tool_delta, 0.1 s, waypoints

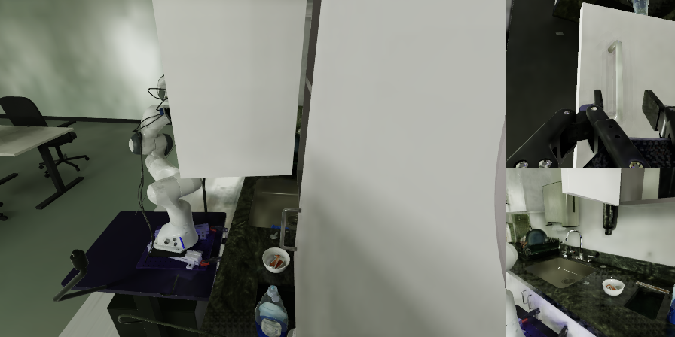R -230 290 836, 26 54 -80, 95 1 31, 44. Camera 902, 0 47 88, 100 0 0

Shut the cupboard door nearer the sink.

R507504514498498501501
